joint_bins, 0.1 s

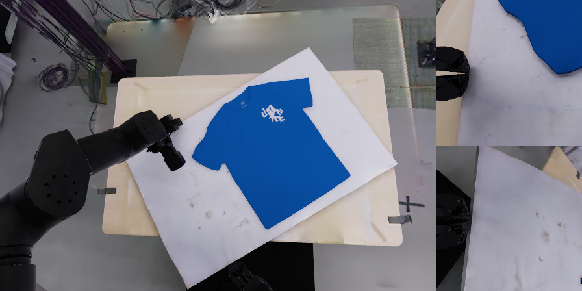R joints 40 -19 38 -111 1 24 2, 82 48 16, 37 55 -75, 63 -74 -24, 0. L joints 97 160 26 -58 0 0 -10, 555 256 21, 37 -4 -93, -43 88 -21, 0. Camera 297 -3 881, 20 12 -97, 2 -99 -12

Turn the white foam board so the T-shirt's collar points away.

126 126 131 129 125 126 124 0 128 128 128 128 127 129 129 1
